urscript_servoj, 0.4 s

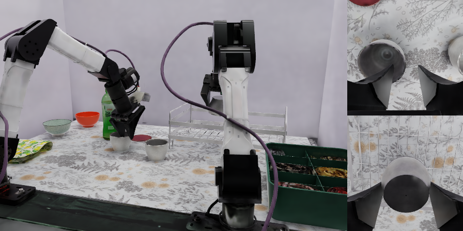R joints 12 124 119 -52 4 12, 511 -198 163, 56 4 -83, 0 -100 -5, 77. L joints -27 110 81 -33 -1 -5, 388 110 66, 42 -19 -89, -36 -93 2, 43. Camera -545 -325 374, 94 27 -23, 27 -96 0
servoj([0.2155, 2.1566, 2.0758, -0.8995, 0.0733, 0.2139]) # right
rq_move(29) # right
servoj([-0.4717, 1.9221, 1.4051, -0.5799, -0.0208, -0.0946]) # left
rq_move(127) # left

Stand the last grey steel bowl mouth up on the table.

servoj([0.2497, 2.0736, 2.0717, -0.9688, -0.1394, 0.3699]) # right
rq_move(150) # right
servoj([-0.4297, 1.7556, 1.3701, -0.5445, 0.1514, -0.1688]) # left
rq_move(126) # left
